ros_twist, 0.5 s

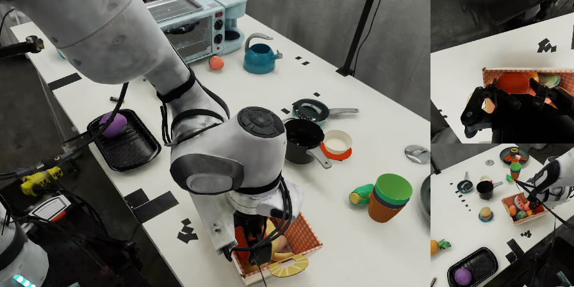R 369 -314 79, -3 -1 -100, 39 92 -2, 87. Camera 56 -538 770, 50 49 -71, 70 -71 0

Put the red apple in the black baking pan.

twist: {linear: {x: 0.000, y: -0.001, z: 0.000}, angular: {x: 0.01, y: 0.00, z: 0.00}}
gripper: {position: 0.035}
